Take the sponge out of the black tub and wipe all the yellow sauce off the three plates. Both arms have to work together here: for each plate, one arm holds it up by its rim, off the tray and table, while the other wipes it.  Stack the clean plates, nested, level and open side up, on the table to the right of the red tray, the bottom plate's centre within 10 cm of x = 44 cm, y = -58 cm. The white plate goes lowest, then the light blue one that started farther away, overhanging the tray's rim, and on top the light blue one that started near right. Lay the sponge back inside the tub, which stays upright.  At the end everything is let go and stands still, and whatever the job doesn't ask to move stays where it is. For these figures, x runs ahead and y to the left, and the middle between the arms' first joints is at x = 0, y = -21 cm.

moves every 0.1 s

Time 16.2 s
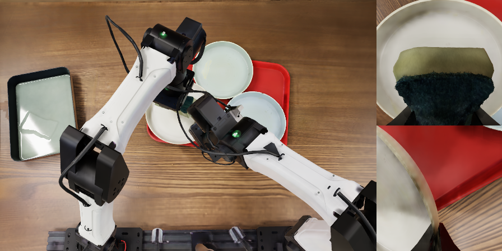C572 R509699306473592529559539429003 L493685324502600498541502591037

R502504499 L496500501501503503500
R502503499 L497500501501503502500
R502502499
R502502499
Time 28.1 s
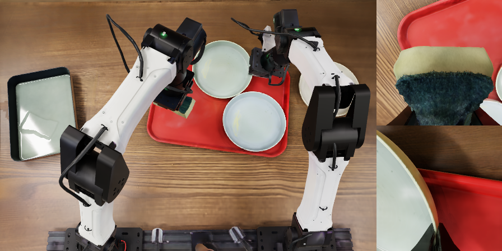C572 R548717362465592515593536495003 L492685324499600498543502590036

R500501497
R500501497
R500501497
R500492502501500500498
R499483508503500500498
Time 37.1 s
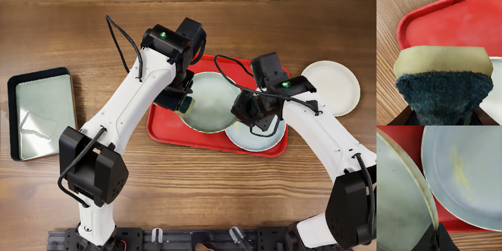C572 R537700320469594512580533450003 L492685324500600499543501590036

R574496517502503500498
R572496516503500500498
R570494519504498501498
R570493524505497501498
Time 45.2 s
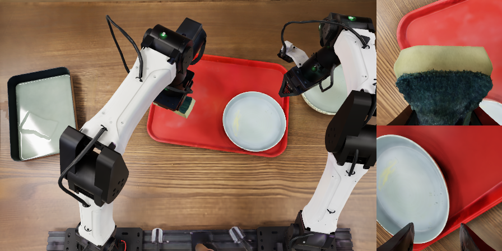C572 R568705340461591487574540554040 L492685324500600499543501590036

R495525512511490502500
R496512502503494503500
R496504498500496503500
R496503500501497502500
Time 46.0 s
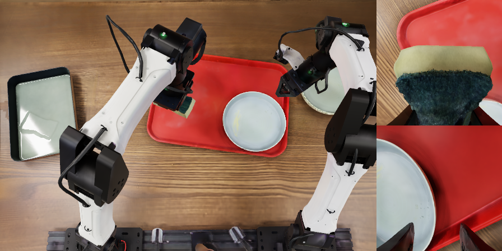C572 R567708342461591490570537561040 L492685324500600499543501590036

R498503499
R499503499
R500502499
hold
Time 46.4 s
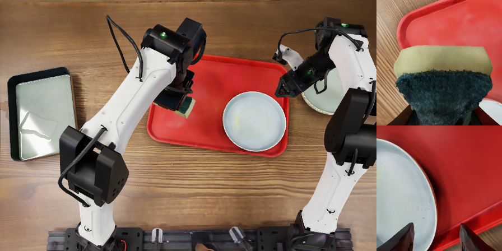C572 R567709341460591490569537562040 L492685324500600499543501590036

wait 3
R499506493498500500500
R498512486496500501500
R496516486496500501500
R495515491
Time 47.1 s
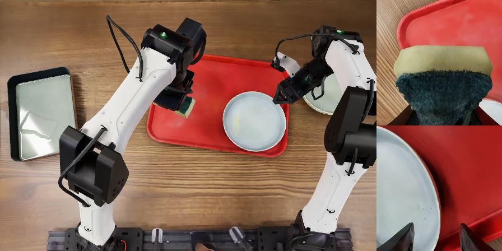C572 R566714338459590486569540560040 L492685324500600499543501590036

R495513495
R494512496501500500500
R495509500503501499500
R496506503504501499500
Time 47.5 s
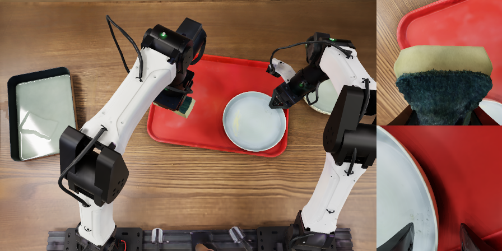C572 R565719337459590488568539562040 L492685324500600499543501590036

R497502503503502499500
R497502502
R498502500
R498502500
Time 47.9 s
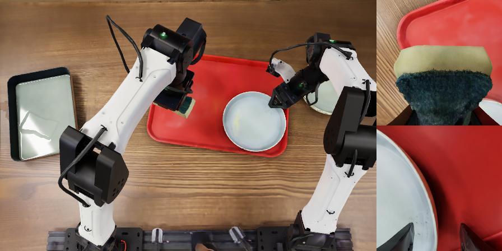C572 R565719337459591490569538562040 L492685324500600499543501590036

R498502500
R498502500
R498502500
R498502500
R498502500
R498502500
R498502500
R498502500
R498502500
R498502500500500499460
R498502500500500499460
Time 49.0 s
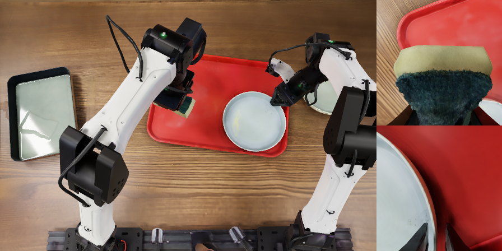C572 R564720338459591490569538562009 L492685324500600499543501590036

R499500499499501499486
hold
hold
hold
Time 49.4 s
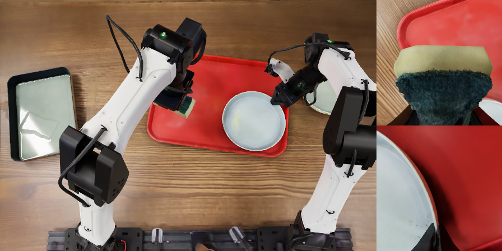C572 R564720338459591490569538562003 L492685324500600499543501590036

R502491506502500499498
R502483512504500499498
R500466515507500499498
R497449517508500499498
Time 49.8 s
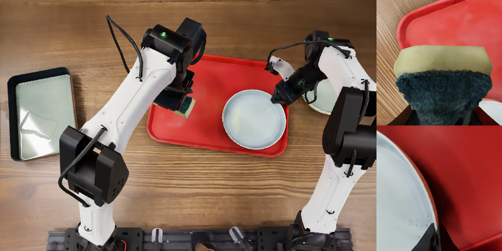C572 R563717338460591490569538562003 L492685324500600499543501590036

R472443491504501499498
R449439469502502499498
R427451455498511500498
R420469454496521500498
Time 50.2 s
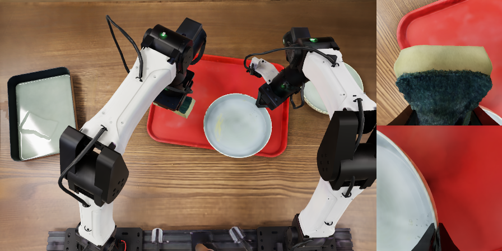C572 R546704328462592490570535562003 L492685324500600499543501590036

R421484468496532501498
R422487478496539502498
R440484497497548503498
R458482511496555503498
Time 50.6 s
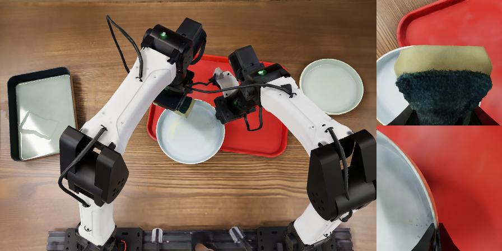C572 R519704321460592502585536538003 L492685324500600499543501590036

R483484514497544502498
R499486511498529501498
R504486506500516501498
R502484506503508501498
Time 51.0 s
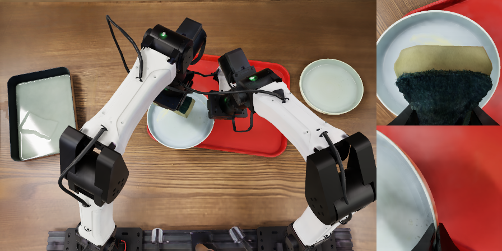C572 R517704323463593508593536509003 L492685324500600499543501590036

R501483506504504501498
R501483506505502502498
R500485505504501502498
R500490504503500501498
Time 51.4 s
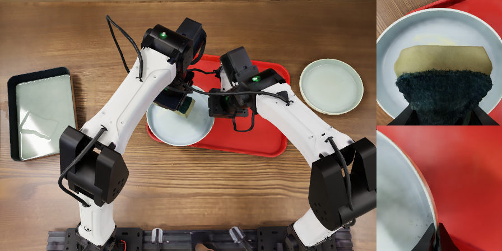C572 R517701324462592511593537507003 L492685324500600499543501590036

R500496504
R500497503
R500498503
R500498503
R500498503
R500498503
R499498502
R499498502
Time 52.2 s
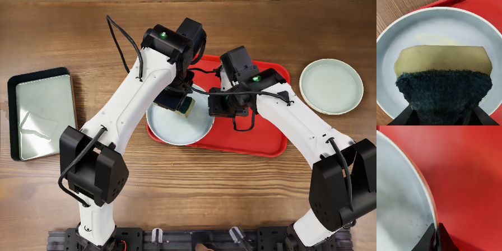C572 R517700324462592512593537507003 L492685324500600499543501590036

hold
hold
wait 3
L500509499497500501500
L499518498495500501500
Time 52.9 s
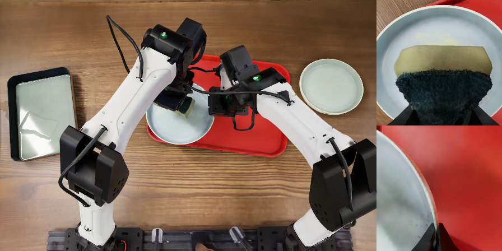C572 R517700325462592513592537508003 L492686324499600498543502590036

L501533498493499501500
L502543496491499501500
L503545495492499499500
L504541494493499498500
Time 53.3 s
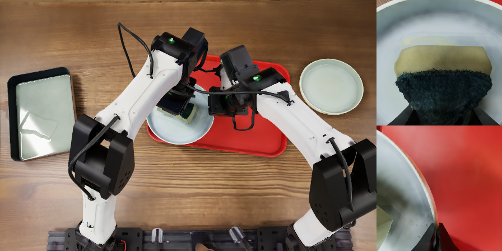C572 R517700325462592513592537508003 L494697324499600492543508590036

L509526507499502497500
L513516521504505496500
R498501499 L508510519503508499500
R496500498499499503498 L501507512501512501500
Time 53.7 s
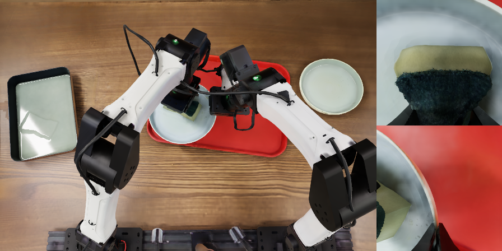C572 R518700325465593514594534508003 L497701328503600494546504589036

R495499497498499503498 L495506506500509501500
R495499497498499503498 L492505504499504501500
R495499497499499503498 L479504488497496502500
R496499498 L468504474494489502500
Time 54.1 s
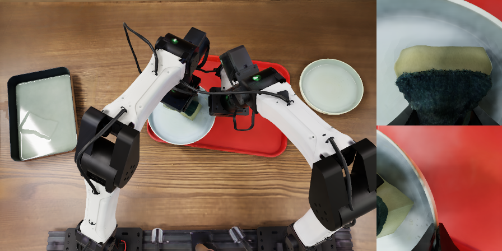C572 R517700324463592512593536509003 L496702327504600493549504587036

R498499499 L471503467496485502500
R501498502 L481502469498484502500
R504499504 L497504484500486502500
R504499504 L505505498501487501500
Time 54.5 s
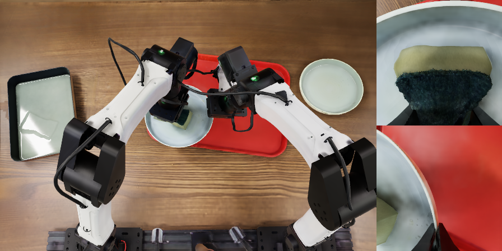C572 R516700324462592511592537510003 L491701321504600493537505593036

R504499503 L513505513502494500500
R502499501 L518505522502501500500
L516506523501509501500
R499499497 L512507518500514502500
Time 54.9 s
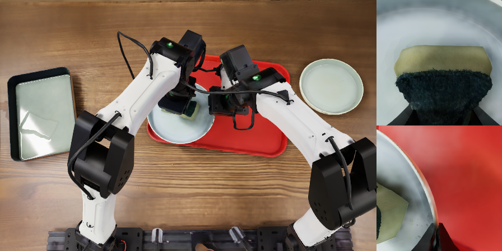C572 R517700325463592513593536507003 L496701327505600495537502593036

R498499496 L504507511499517503500
R498499496 L498506506499518504500
R499499497 L494505503499512503500
R499499497 L491505502500507502500
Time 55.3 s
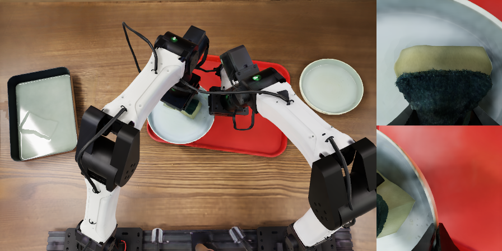C572 R517700325463592513593537507003 L497702329504600494549503587036

R500499498 L480504488498497503500
L469504472495490503500
R500498500 L472502466496486503500
R501496504 L480500469499484503500
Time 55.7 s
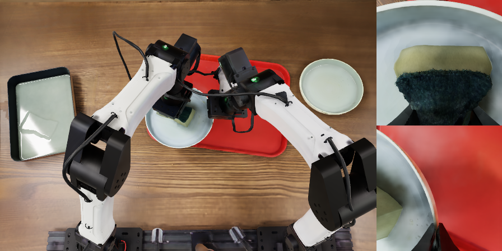C572 R516701323462592510592538509003 L492702322504600492543506590036

R502496506 L495502485501486502500
R502497506 L504503499501487501500
R502497506 L512503514502494501500
R501498504 L518503525503501500500
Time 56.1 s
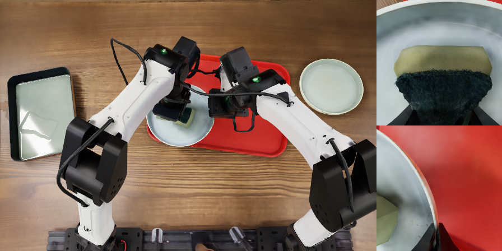C572 R517700324463592512593537508003 L493701323505600494534504594036

R499499503 L515492523504506500500
R497500501 L509480516504509499500
R496500500 L502466505505509500500
R499503498 L498458499505507501500
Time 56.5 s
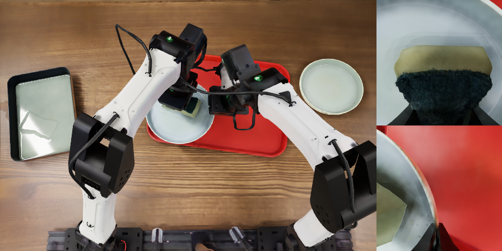C572 R517699325461591514592538509003 L496696327506600495539502592036

R501506498 L490462491504505504500
R502506498 L484462490505504507500
R503506499 L486470494506503505500
R503506499 L492476501508503503500
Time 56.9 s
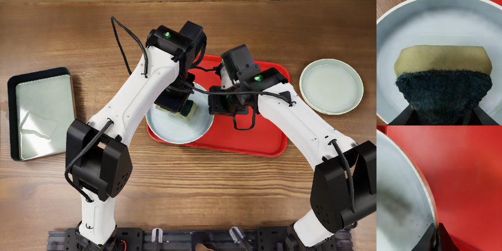C572 R516699325461591514592539509003 L493689323500600493541506591036

R502506499 L496483503507503501500
R502506499 L497485503506502501500
R502506499 L498485502505502500500
R502505499 L498485502505502500500
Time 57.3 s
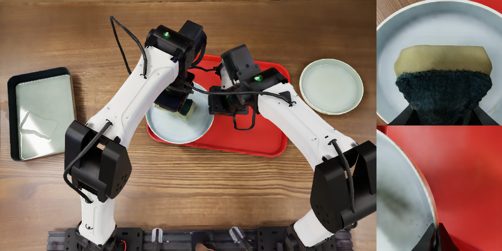C572 R517699325461591514592538509003 L492688324499600495542505591036

R502505499 L499487502505502500500
R502505499 L499491501504501500500
R502504499 L499496501
R501502499 L499501500
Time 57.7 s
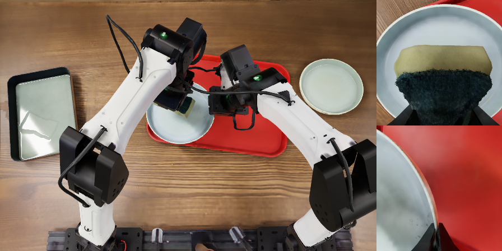C572 R517700325462591513592537508003 L492685324499600499543501590036

R501501499 L500502500
L500502500
L500502499
L500502500
L500502499
L500502499
L500502499
L500502499
L500502499
R511500501499503500498 L488502497498498500500
R522500502499506500498 L476502496498496501500
R546499506500511500498 L452501494497494501500
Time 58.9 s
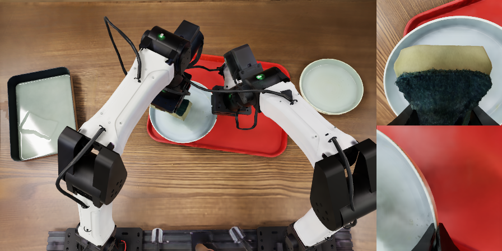C572 R521701326463592513593537504003 L488686322498600496541504591036

R566497508500516500498 L431498497499492500500
R580490510503518500498 L418496500501494499500
R584485511505517500498 L414497501502497498500
R586487509504515499498 L413499501
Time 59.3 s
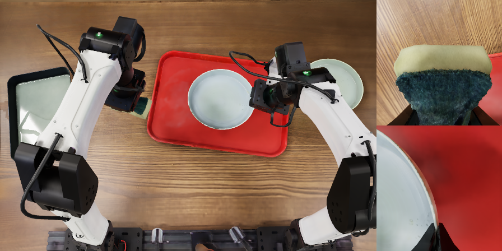C572 R549700330469593520592535480003 L461684322499600496530504595036

R586489507504514499498 L413501501501503499500
R584490507504513499498 L414502500501505499500
R583488509505512499498 L414502500502507500500
R583486513506511498498 L414503499502508500500
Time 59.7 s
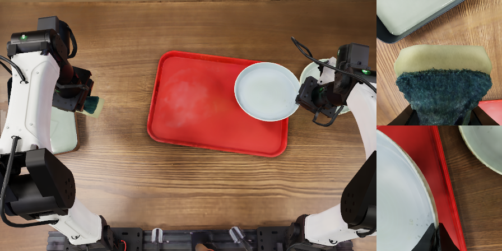C572 R579699331476594526586533460003 L431684322501600498527502596036

R583488517506510498498 L413505501501509500500
R584491516505510498498 L422523496497510498500
R584491516505510498498 L433543487492512495500
R577499511503510499498 L459562484490514494500
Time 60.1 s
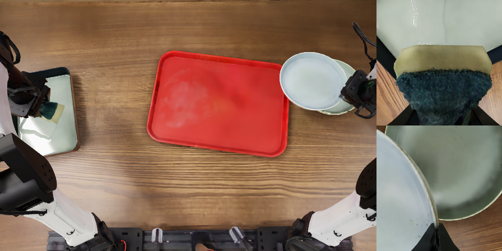C572 R609698335484594531578531446003 L406691320502600496531503595036

R570507507502509500498 L478574485491515493500
R546517505502505500498 L487567499498512498500
R526521506 L486556514505509502500
R510512507503498499498 L489533511504505502500
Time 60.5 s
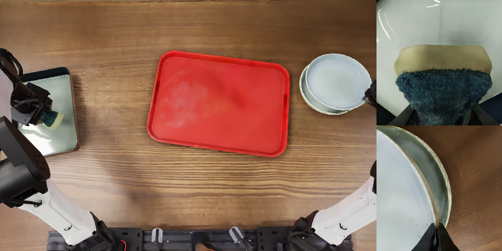C572 R625705336487594531573531439003 L400708323500600500542500591036

R503504505503498499498 L495520500
R500499504503498499498 L498514494497501498500
R499498503503498500498 L498514495497500498500
R499499502502498500498 L498514495497500498500
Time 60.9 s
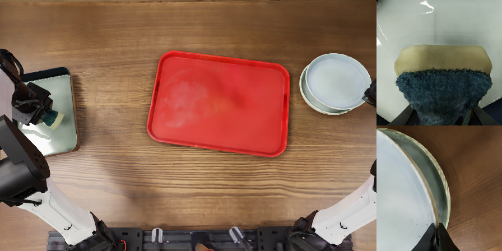C572 R625706336487594532574531440003 L400710323500600500544500590036

R498499502502498500498 L498513495497500498500
R498499502 L498511495498500498500
R498499501 L499506497
R498499501 L500503499
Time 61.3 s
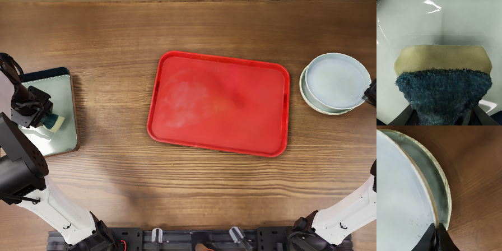C572 R625706337487594533574531441003 L399712322501600498544501590036

R498499500
hold
hold
R500497501
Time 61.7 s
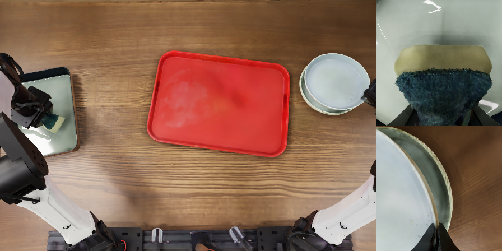C572 R625706337486593533574532441003 L399713322501600498544501590036

R501497501
R500499504 L501501500
R498500508501499500498 L501503499499500500500
R498505506500500500498 L502508497498500499500
R497510503499500501498 L503512496
R497515502 L503515497
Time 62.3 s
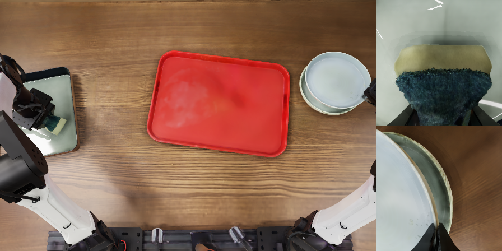C572 R625706338487593534575532442003 L399716321502600497544502590036

R495520500497500502498 L502515498
R496521501498500501498 L499512502
R497520503 L498510504501500501500
R497516502 L498505504
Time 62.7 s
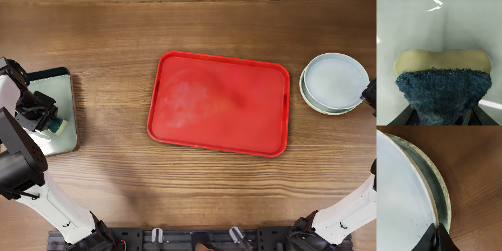C572 R626709338488593535575532442003 L399720321502600497544502590036

R496513501 L499501502
R496510501
R496509501
R497509501
R497509501
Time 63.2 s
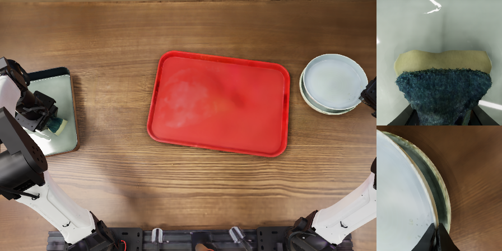C572 R625710338487593534575532442003 L399720322501600498544502590036

R497508501
R499504501
hold
hold
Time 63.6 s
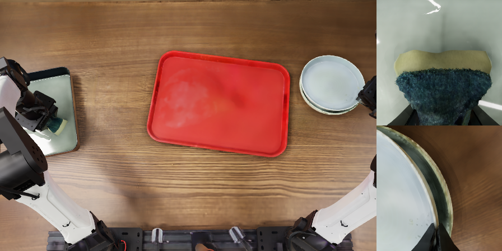C572 R624712338486593533575532442003 L399720322501600498544501590036

hold
R501499500501501499528 L500499500500499500526
R501499500501501499528 L500499500500499500526
R500500499500501500517 L500499500500500500514
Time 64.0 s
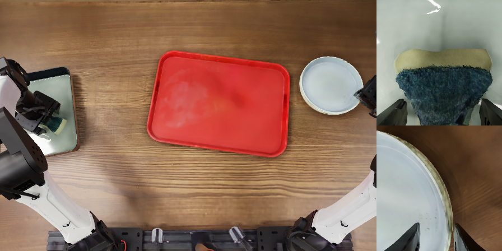C572 R625712339487593534575532442029 L399720322501600498544501590061

R499500497
R499500497
R499500497
R502491501501500499509 L498491504502499501506
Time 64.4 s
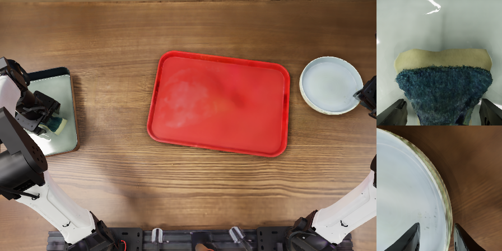C572 R625712339486593534574532441032 L399720322501600498544501590062

R505482505503500498509 L496483508504500502506
R506467501504500497511 L494469511505500503506
R509452498506501495507 L492455514507500504500
R511437492507501494507 L490440517508500505500
